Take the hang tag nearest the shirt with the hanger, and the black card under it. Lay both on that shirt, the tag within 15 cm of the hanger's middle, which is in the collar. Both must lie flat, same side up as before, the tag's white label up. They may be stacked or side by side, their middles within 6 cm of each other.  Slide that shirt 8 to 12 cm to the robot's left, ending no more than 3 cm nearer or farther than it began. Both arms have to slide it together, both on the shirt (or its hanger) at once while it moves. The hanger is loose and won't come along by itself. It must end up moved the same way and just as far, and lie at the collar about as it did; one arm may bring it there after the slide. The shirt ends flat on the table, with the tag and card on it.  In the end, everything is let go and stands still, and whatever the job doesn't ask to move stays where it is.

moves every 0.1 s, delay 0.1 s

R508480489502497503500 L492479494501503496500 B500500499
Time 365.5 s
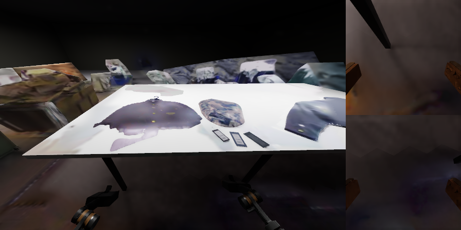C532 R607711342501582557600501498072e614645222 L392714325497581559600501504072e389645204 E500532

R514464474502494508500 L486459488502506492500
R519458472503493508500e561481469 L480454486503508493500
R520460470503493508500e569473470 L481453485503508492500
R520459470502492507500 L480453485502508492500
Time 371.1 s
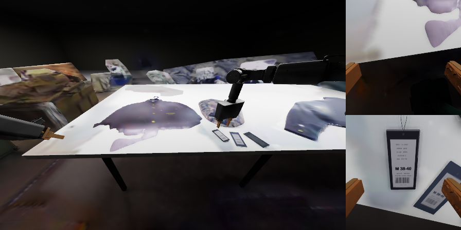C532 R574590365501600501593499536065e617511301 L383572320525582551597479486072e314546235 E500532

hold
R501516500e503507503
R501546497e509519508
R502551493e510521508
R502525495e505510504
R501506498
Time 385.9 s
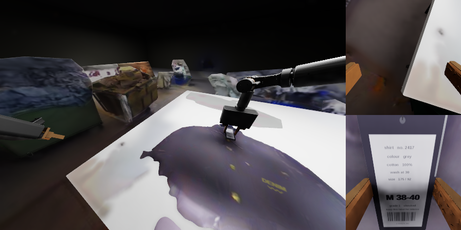C532 R581598355500600502593500463047e620500293 L382571321525582551597479486072e314545236 E500532

R497513498499504500500e496504504
R500503499
hold
hold
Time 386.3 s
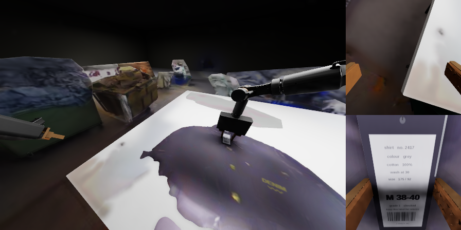C532 R579605354500600500590500456047e617502296 L382571321525582551597479486072e314545236 E500532

hold
R500501500
R500502500
R500502500
R500502500
R500503500
R500503500
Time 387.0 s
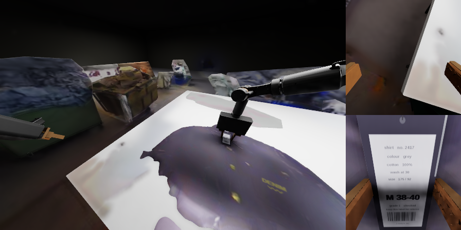C532 R579605355500600501590500456047e617502296 L382571321525582551597479486072e314545236 E500532

R500502500
R500502500
R500503500
R500503500
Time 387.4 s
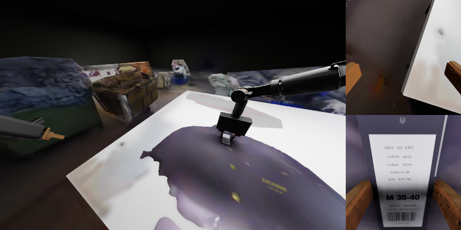C532 R579606355500600501590500456047e617503296 L382571321525582551597479486072e314545236 E500532

R500500500
R500500500
hold
R500500500
R501499499
hold
R500498500
R500496500
R500497500500500500514
R499499500500500500511
R499500500500500500505
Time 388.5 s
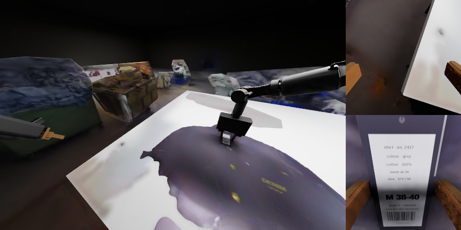C532 R579606354501600500590500456056e617503296 L382571321525582551597479486072e314545236 E500532

hold
hold
hold
R504486505503501498500
R507472509507502496500
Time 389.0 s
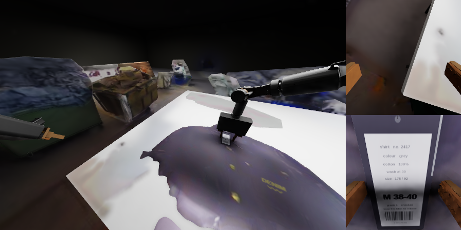C532 R579605355501600501590499456058e617502295 L382571321525582551597479486072e314545236 E500532

R510472513510503495495
R512477516512503493495
R513479517513503492489
R513479516513504492489
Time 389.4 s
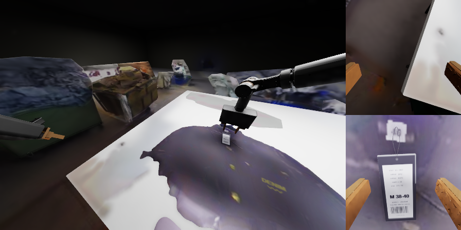C532 R584594361510598517588499452051e614494289 L382571321525582551597479486072e314545236 E500532

R514478516513504492489
R514478517513503493490
R514477517513503492489
R514478516512504492491
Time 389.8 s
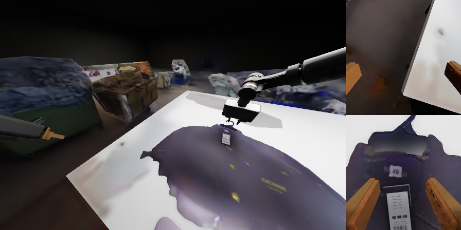C532 R590585369522591535585500447036e609487283 L382571321525582551597479486072e314545236 E500532

R507488509507502496495
R502498501
hold
hold
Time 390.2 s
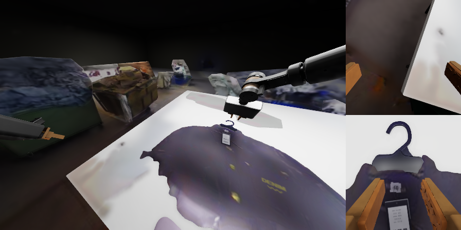C532 R592580372528586542584500445029e605485281 L382571321525582551597479486072e314545236 E500532

hold
R509514515e504511513
R532546545500499501500e513537539
R554573559499498500500e520558552
R550564543e517551540
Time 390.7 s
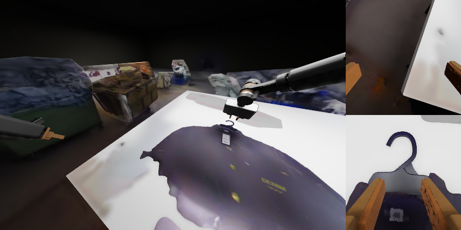C532 R601591385526586544585502447029e608493288 L382571321525582551597479486072e314545236 E500532

R524533516e508525517
R505508502
hold
hold
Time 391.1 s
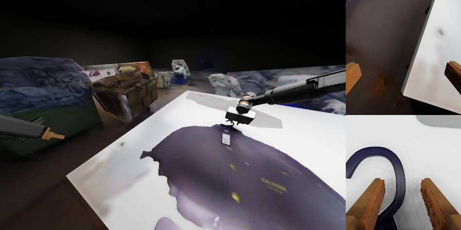C532 R611605392527587542584500446029e611504298 L382571321525582551597479486072e314545236 E500532

hold
R500501500
R499502500
R499503500
R500503500
R501503500
R501503500
R500503500
